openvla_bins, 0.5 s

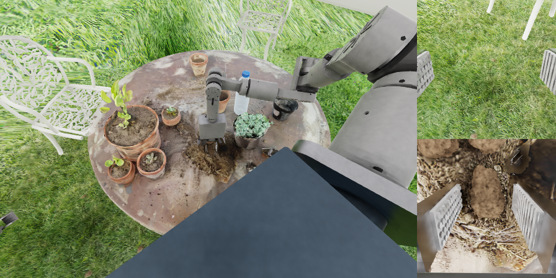R 11 40 853, -1 56 83, 99 -8 7, 43. L -730 284 686, -46 -9 88, 80 -48 36, 81. Base. Head -36 54. Camera 777, 1 -57 -82

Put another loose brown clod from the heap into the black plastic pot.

128 134 133 128 127 127 141 128 128 128 128 128 128 255 128 128 128 128 128
